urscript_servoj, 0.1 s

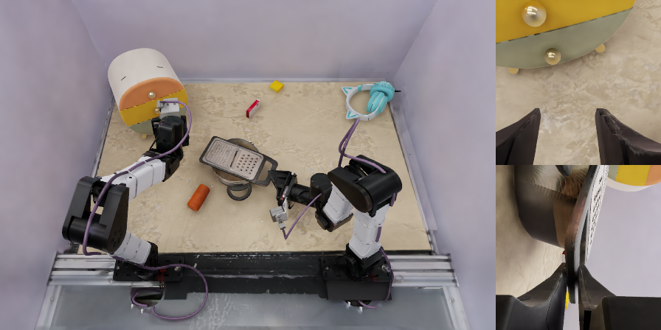R joints 30 110 13 83 -35 -99, 283 -60 79, 40 89 -22, 9 20 98, 9. L joints -16 86 43 15 -29 -8, 410 265 134, 87 24 -43, 22 -97 -11, 48. Camera -161 18 974, 47 0 -88, 0 -100 0
servoj([0.5290, 1.9162, 0.2262, 1.4446, -0.6116, -1.7198]) # right
rq_move(229) # right
servoj([-0.2768, 1.5055, 0.7552, 0.2534, -0.5020, -0.1359]) # left
rq_move(118) # left

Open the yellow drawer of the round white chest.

rq_move(255) # right
servoj([-0.2419, 1.6434, 0.8455, 0.4766, -0.6915, -0.1880]) # left
rq_move(119) # left
